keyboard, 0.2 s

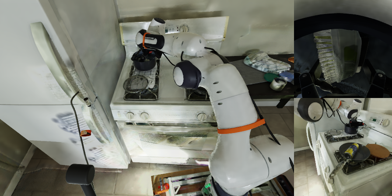R -100 637 960, -41 90 16, -29 4 -96, 74. Camera 700, -7 72 69, 100 9 0

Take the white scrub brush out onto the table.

-
